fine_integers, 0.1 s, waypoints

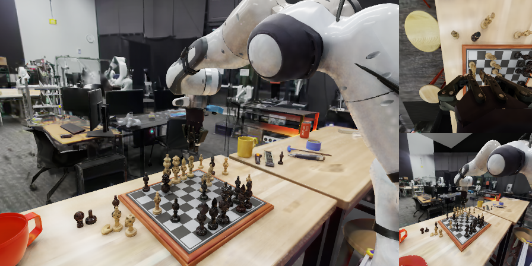R 661 -77 142, 0 1 -100, -100 0 0, 25. Camera 28 472 418, 72 -65 -25, -66 -75 5
66086,-7677,14156,-22146,22207,93,2473

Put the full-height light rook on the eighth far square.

64324,-11597,15256,-22157,22272,110,4074
